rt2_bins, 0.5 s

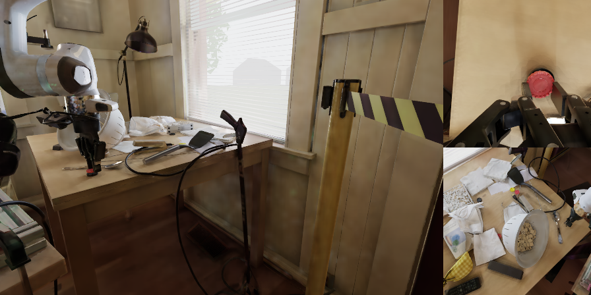R 296 8 24, 0 -1 -100, 1 100 -1, 30. Camera -25 -707 283, 78 56 -28, 58 -81 0

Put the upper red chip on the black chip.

0 128 128 128 128 128 128 213
